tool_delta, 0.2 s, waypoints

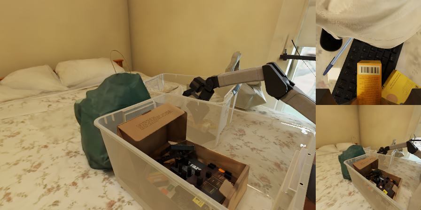R 227 472 814, -29 92 28, 70 0 71, 41. Camera 449, 0 42 91, 100 0 0

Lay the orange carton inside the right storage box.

R494501503500497500522
